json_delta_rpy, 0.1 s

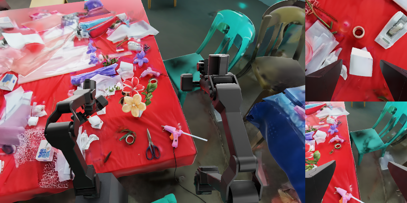R 352 -226 409, 78 2 -63, 1 -100 -1, 86. L 367 295 127, 20 25 -95, 72 -69 -4, 61. Camera -134 -24 975, 56 -1 -83, -3 -100 -1

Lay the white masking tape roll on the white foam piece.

{"left": {"position": {"x": 7.6, "y": 11.4, "z": -11.3}, "rotation": {"roll": -1.4, "pitch": 0.8, "yaw": 1.1}, "grip": 0.71}}
